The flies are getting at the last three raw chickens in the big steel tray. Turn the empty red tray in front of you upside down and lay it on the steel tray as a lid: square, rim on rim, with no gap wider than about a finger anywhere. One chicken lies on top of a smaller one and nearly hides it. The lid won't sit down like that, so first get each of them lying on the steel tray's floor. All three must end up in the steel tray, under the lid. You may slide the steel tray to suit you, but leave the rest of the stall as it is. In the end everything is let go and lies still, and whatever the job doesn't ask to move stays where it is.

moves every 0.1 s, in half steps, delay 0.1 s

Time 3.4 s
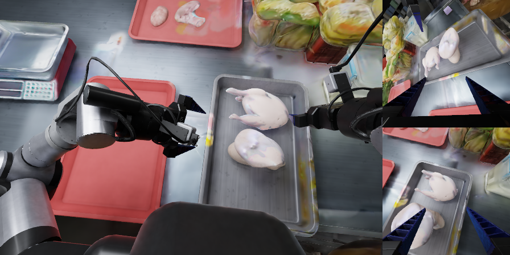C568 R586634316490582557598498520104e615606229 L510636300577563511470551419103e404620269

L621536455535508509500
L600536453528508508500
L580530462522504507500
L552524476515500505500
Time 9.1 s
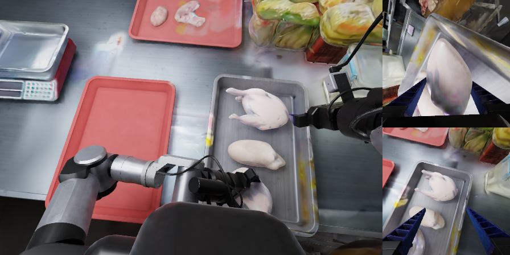C568 R586634316490582557598498520104e615606229 L550678262573569495438562451099e435636272

L498522492e499494506
L500516492e500488510
L499512494498502502514
L499508496498500502506
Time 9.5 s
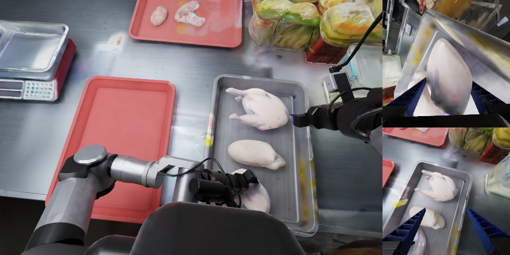C568 R586634316490582557598498520104e615606229 L550681262572569494438561451099e434636272

L499504494498500502505
L495508495
L493510497
L493510497
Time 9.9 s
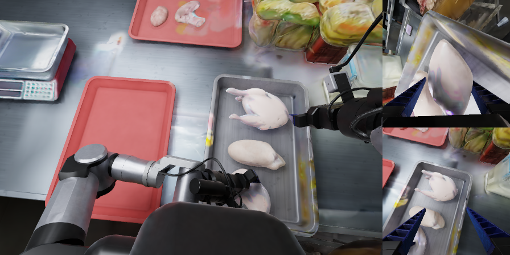C568 R586634316490582557598498520104e615606229 L551681262573568494438561451104e435636272

L495510497
L495508497
L497506497
L498504498
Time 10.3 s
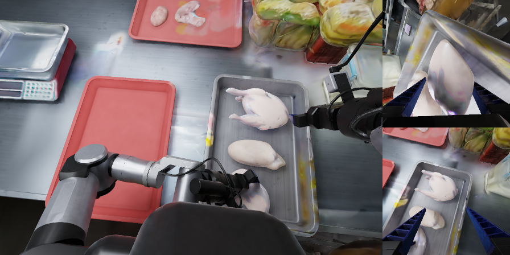C568 R586634316490582557598498520104e615606229 L550681261572569494438561450104e435636272

hold
hold
hold
R493500495498502509500 L486490501
R486500493497504515500 L472480502
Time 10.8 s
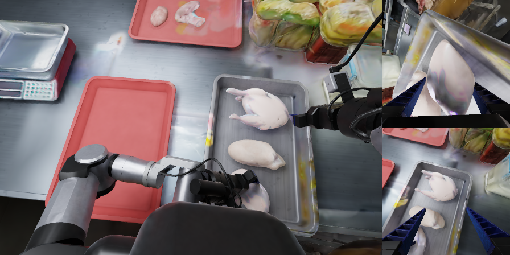C568 R586634315490582556598499519104e615606229 L550681261572569494437560450104e434635272

R479502488493508524500e507490486 L459460507
R472504484490508531500e508488482 L452446507
R469504480486512538500 L459420511
R458504479483514545500 L469400515
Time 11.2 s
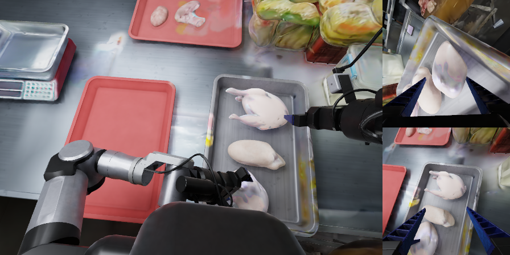C568 R580634313477582553597519514104e616606227 L542672262572569493438560450104e427631274

R450502478476516550500 L460406533482472500500
R445504475471516554500e498510498 L447424547460444503500
R442502480467516553491e497506505 L430456554448432505500
R442506480462518549491 L421476561446426504500
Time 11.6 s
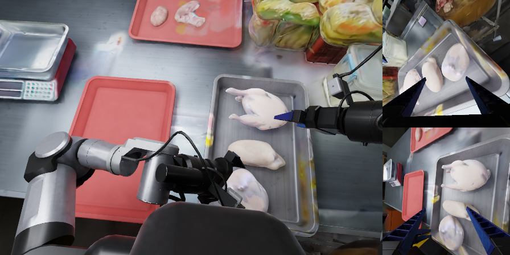C568 R569634308452577542584554497102e615610228 L533655269572569498454546424104e420623277

R436504488459516546488 L411490561441424503495
R433504492456514543492 L410492557441426501495
R432504499451514539489 L408496555441428501490
R431506503449514536493e479504542 L407496553441428501493e439500454
